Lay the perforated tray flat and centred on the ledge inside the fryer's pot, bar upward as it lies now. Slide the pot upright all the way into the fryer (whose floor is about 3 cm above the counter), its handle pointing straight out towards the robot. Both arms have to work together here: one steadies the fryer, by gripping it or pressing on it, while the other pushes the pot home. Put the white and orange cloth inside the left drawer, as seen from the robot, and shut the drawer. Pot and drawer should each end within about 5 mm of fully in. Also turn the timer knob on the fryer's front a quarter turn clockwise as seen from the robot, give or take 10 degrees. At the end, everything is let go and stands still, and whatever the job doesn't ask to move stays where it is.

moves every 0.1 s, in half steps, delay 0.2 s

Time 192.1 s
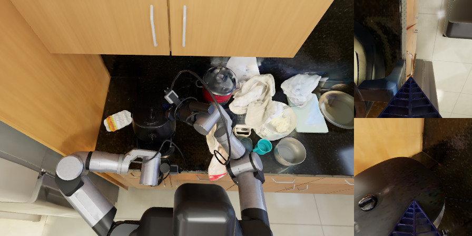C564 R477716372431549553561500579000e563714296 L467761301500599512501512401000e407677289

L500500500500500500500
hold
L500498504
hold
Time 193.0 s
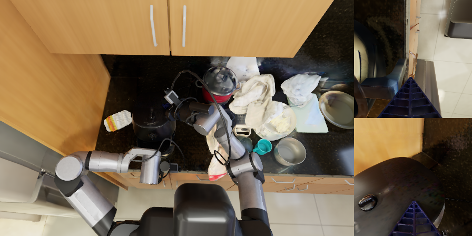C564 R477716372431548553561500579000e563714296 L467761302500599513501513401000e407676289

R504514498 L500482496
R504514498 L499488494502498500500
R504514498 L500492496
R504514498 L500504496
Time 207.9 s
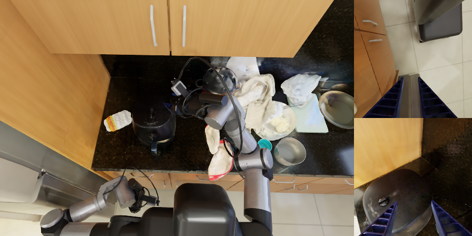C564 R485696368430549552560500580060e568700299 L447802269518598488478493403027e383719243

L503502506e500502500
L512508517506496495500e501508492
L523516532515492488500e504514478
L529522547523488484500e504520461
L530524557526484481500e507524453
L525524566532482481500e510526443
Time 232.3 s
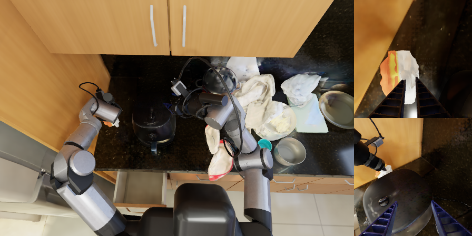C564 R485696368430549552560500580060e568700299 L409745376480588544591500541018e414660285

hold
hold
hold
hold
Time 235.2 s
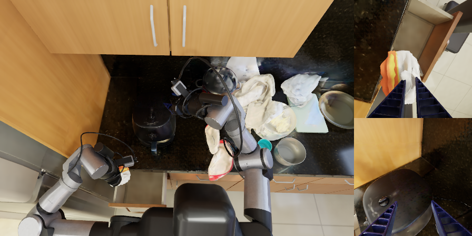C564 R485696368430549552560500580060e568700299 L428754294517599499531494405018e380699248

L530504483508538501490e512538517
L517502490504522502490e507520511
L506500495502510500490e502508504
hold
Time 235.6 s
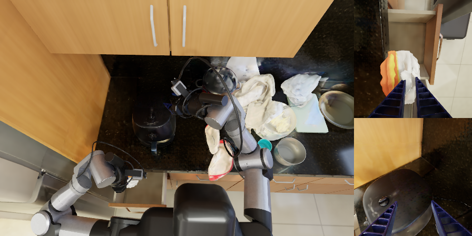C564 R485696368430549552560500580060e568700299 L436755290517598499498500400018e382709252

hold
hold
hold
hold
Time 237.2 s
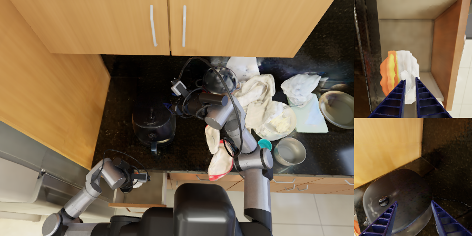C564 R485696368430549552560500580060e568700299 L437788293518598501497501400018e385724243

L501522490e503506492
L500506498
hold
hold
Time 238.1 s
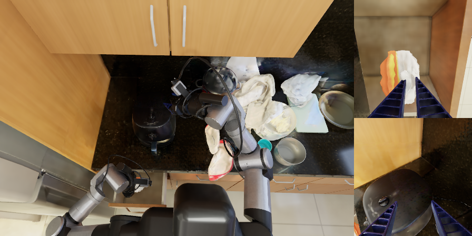C564 R485696368430549552560500580060e568700299 L437798290518598499495500400018e387727240

L502530498e498496502
L502530498e496492504
L496528498
L500528498
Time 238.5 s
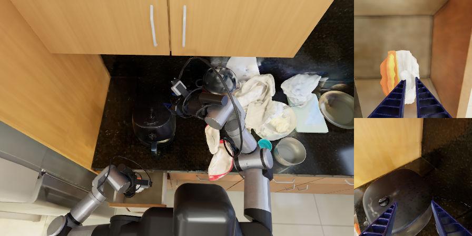C564 R485696368430549552560500580060e568700299 L437804290518598499495500400018e387728240

L502530500500500502490
L502530498e499498506
L502528500e497492508
L496528500
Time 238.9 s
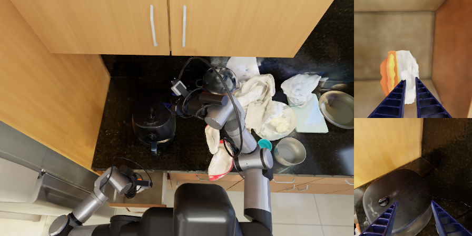C564 R485696368430549552560500580060e568700299 L437810290517599499495500400018e388729240

L498518500
L502518500
L502524502e499496506
L502530500e499496510
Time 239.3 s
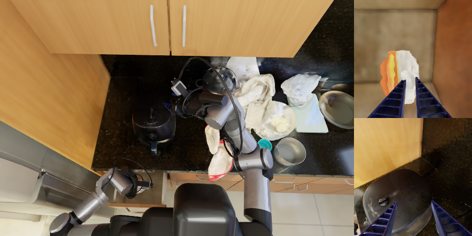C564 R485696368430549552560500580060e568700299 L436815290517599499495500400018e388729241

L498528500
L498528498
L502528500
L500530500e501500510
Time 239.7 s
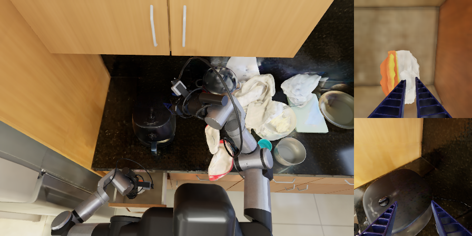C564 R485696368430549552560500580060e568700299 L436820290517599499495500400018e388730242

L502530500e499496512
L498528500
L500528500
L502528500
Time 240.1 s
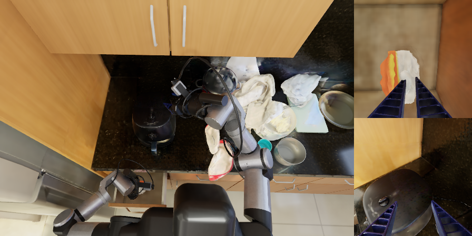C564 R485696368430549552560500580060e568700299 L436826290517599499495500400018e389731244

L500530500e501500512
L500530500e502498516
L496528500
L500520500
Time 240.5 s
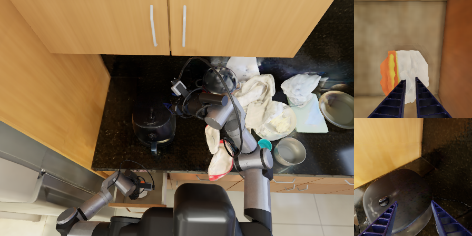C564 R485696368430549552560500580060e568700299 L437832290517599499495500400018e391733245

L502508500
L502502498e497494506
L502502496500500500530e497494506
L500502496500500500530
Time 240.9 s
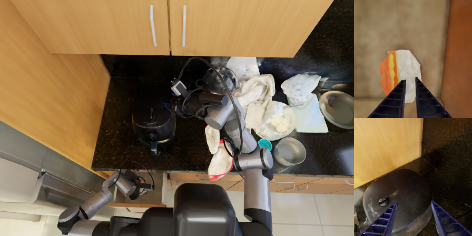C564 R485696368430549552560500580060e568700299 L436835290517599500495500400018e391734246

L502502498500500500523
L502500500500500500505
hold
hold
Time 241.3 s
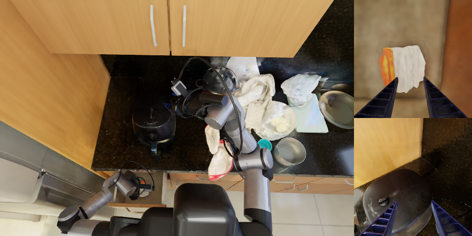C564 R485696368430549552560500580060e568700299 L436836290517599499495500400046e391733246

hold
L500464502
L500428502
L500404504
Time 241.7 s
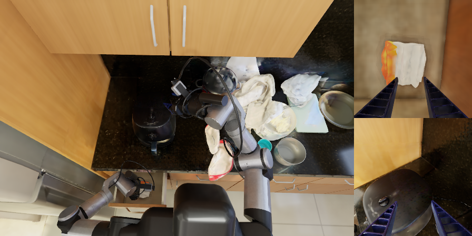C564 R485696368430549552560500580060e568700299 L436834289516599499495500400046e390732246

L502396500
L502392502
L502392502
L502398502
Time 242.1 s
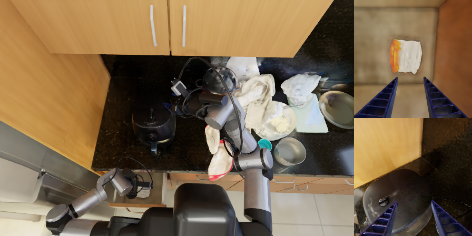C564 R485696368430549552560500580060e568700299 L436815289517599499496500400046e385720248

L502402504
L500444504
L498484504
hold
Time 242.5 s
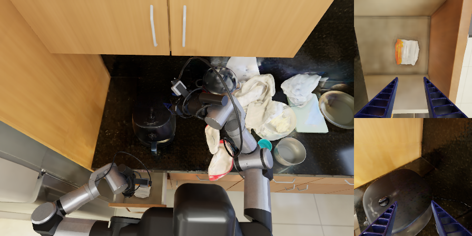C564 R485696368430549552560500580060e568700299 L437795289517599499495500400046e381706249

hold
hold
hold
L495500492508500499460
L488500481514500499460
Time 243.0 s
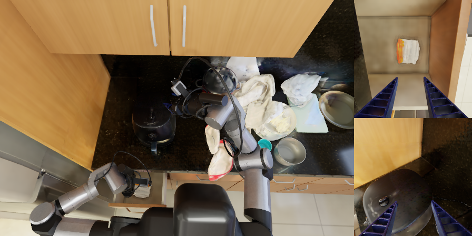C564 R485696368430549552560500580060e568700299 L436794289517599499495500400046e380704249

L485500469514502499469
L487500473512502499488
L489500471508502495500
L489500471507502489500
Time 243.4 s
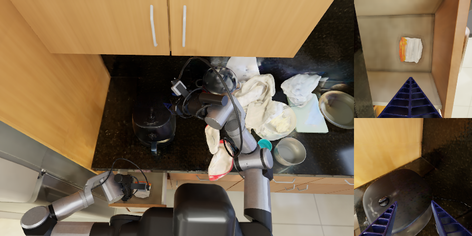C564 R485696368430549552560500580060e568700299 L434794287518598509495510401000e380692246

L485502469507504489500
L486504457505508487500e538420542
L486504463501504492500
L486502477510500495500
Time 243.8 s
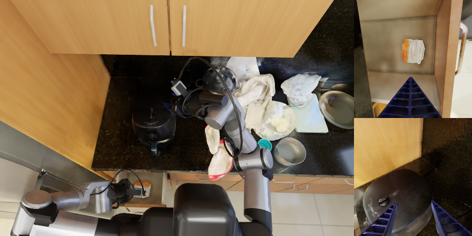C564 R485696368430549552560500580060e568700299 L433793285524596517495519402000e385671253

L484500481518500494500
L487500469519500490500
L492500477513500493500
L491500473518500496500e493506469
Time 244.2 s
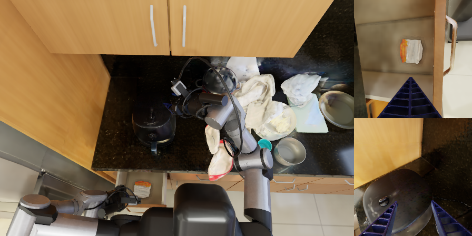C564 R485696368430549552560500580060e568700299 L429794278530592524494527404000e385668249

L485502473522498500500
L487500471524496500500
L494502478512498499500
L490504479508496503500
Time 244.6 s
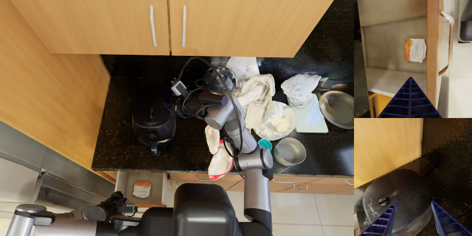C564 R485696368430549552560500580060e568700299 L427793274531587538495541409000e384669243

L486500479515496509500
L485502467515494509500
L489502473513494505500
L485504473511496505500
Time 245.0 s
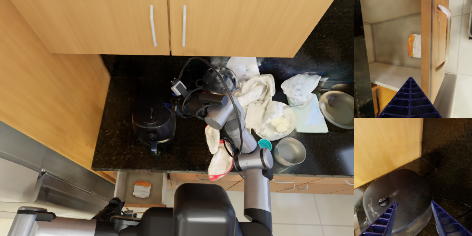C564 R485696368430549552560500580060e568700299 L425793271527583548495551414000e382673242

L483502473511496507500
L483502470511496505500
L485502469513496505500
L485504473509498505500
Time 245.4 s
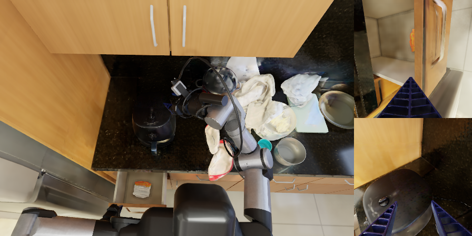C564 R485696368430549552560500580060e568700299 L422792266523579557496559419000e381680241

L490514479506500501500
L491524487506500501500
L490528485506500499500
L491524487508500499500e497534472
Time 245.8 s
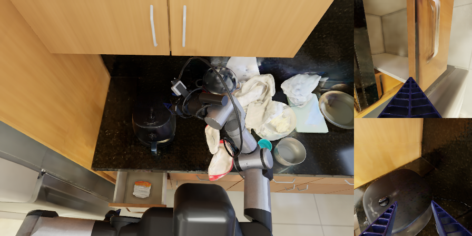C564 R485696368430549552560500580060e568700299 L420794262520575563496565424000e379687239

L493528491e497526472
L496530496
L498530502
L500530502
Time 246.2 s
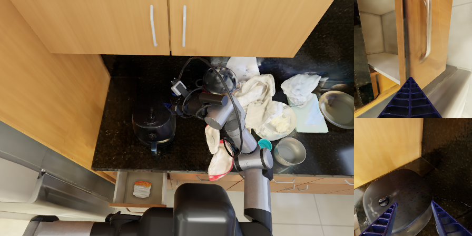C564 R485696368430549552560500580060e568700299 L419799260521573565496567426000e379694236

L500530504
L500526502
L499518514
L500512524
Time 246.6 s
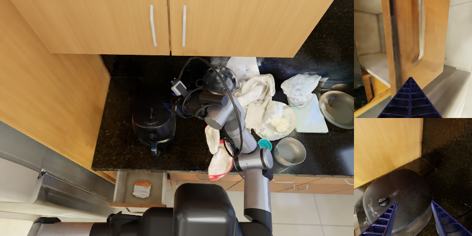C564 R485696368430549552560500580060e568700299 L419805260520573565496567426000e379699235

L501508526
L502504524
L503502528
L503498532
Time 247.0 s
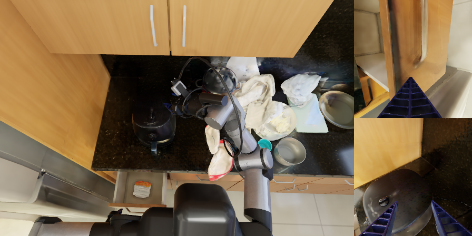C564 R485696368430549552560500580060e568700299 L419808264520573565496567426000e379700236

L502496536
L502494536
L502496536
L502496538
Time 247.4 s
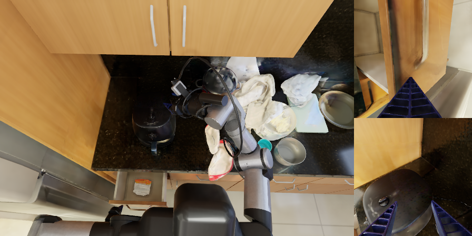C564 R485696368430549552560500580060e568700299 L419808269520574565496567425000e379699237

L504496538
L504496538
L502496538
L501496534
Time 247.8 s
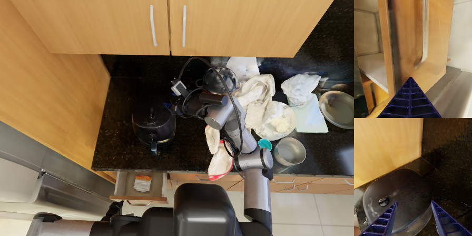C564 R485696368430549552560500580060e568700299 L419808275520574565496566425000e379698239

L501496534
L504496536
L504496538
L504494538
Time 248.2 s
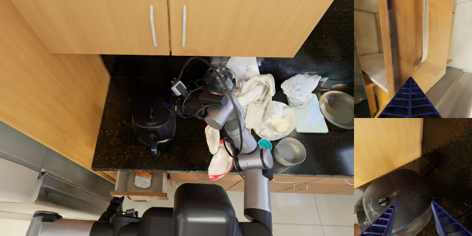C564 R485696368430549552560500580060e568700299 L420808280520574564496566425000e379698241

L502494538
L502496538
L502496538
L502496538
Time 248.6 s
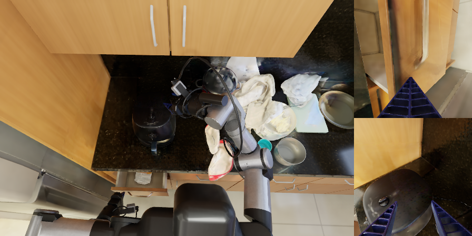C564 R485696368430549552560500580060e568700299 L420808286520574564496566425000e379697242

L502496536
L502496538
L502496538
L502496538
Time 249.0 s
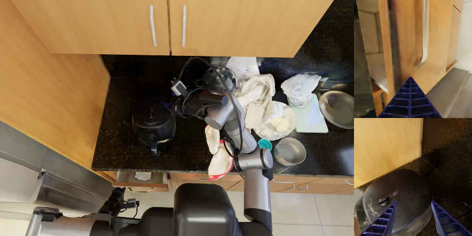C564 R485696368430549552560500580060e568700299 L420808292521574564496566425000e379697244

L502496538
L502496538
L501496526
L501496526
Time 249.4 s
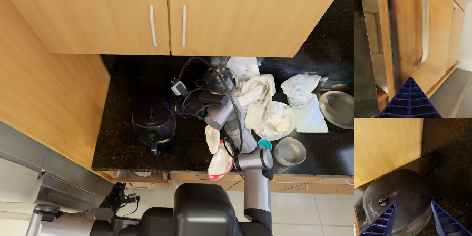C564 R485696368430549552560500580060e568700299 L421808298520574564496566425000e379697246

L501498530
L502496538
L502496540
L501496534
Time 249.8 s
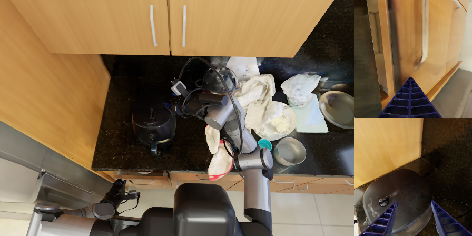C564 R485696368430549552560500580060e568700299 L421808302520574564496566425000e380698247

L501496532
L501496532
L501496532
L501496532
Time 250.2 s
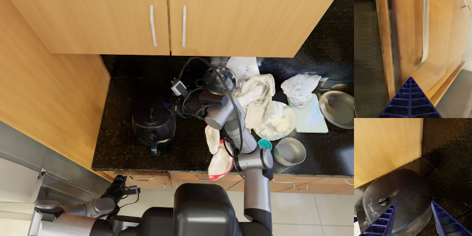C564 R485696368430549552560500580060e568700299 L421808308521574565496566425000e380698249

L502496522
L501496514
L500494496
L498488484
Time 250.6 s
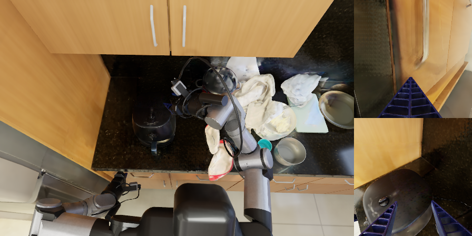C564 R485696368430549552560500580060e568700299 L421808312521573565496567426000e380698250

L498486476
L499488472
L499490474
L499466468498500500520
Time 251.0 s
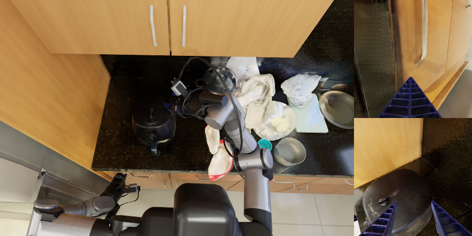C564 R485696368430549552560500580060e568700299 L421806310521573566496568427000e380697249

L498440462498500500520
L500424462500500500514
L501418466
L501420470
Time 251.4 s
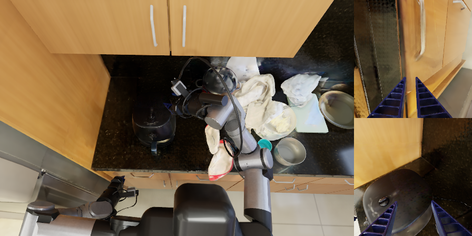C564 R485696368430549552560500580060e568700299 L421796303520573565496567426019e380686246

L501424472
L500458484
L499490494
hold
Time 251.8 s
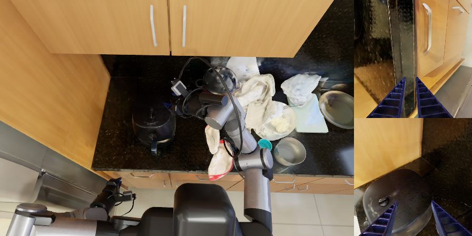C564 R485696368430549552560500580060e568700299 L421780297521573566496568427019e384668244

hold
L510502499500500496500e498504502
L537506504499500486500e492520505
L576506513501500472500e485542508
L608502518502500458500e479562510
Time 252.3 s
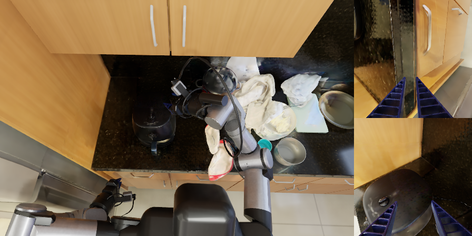C564 R485696368430549552560500580060e568700299 L422780297522572565498567426019e384669244

L633494521503498447500e479580508
L643478528504496439500e480596502
L646456536505492431500e485606489
L631436541505486429500e492614477
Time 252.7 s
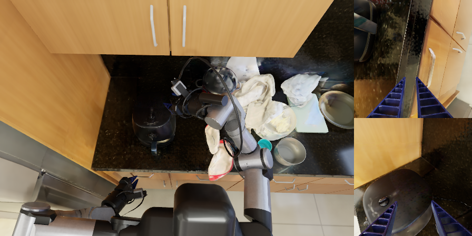C564 R485696368430549552560500580060e568700299 L446779300544561566521565427019e381682245

L611418547507480427500e501616466
L584404556507476425500e512616455
L546398562507474429500e521608444
L510398565510470435500e528596437
